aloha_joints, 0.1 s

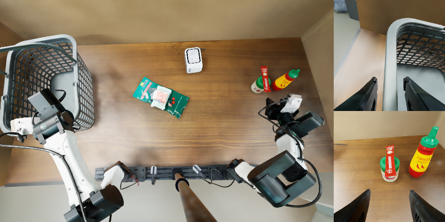R joints -52 80 35 9 -41 -23, 310 -461 151, 90 -7 -44, -8 -100 -1, 60. L joints 32 70 71 -57 -43 -62, 179 503 281, -1 79 -61, 95 19 23, 37. Camera 43 34 905, 29 1 -96, -2 -100 -2
[0.566, 1.219, 1.235, -0.997, -0.752, -1.087, 0.36, -0.903, 1.396, 0.619, 0.157, -0.723, -0.408, 0.59]

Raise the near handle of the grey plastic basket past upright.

[0.556, 1.200, 1.223, -0.982, -0.772, -1.085, 0.35, -0.903, 1.396, 0.619, 0.157, -0.723, -0.408, 0.59]
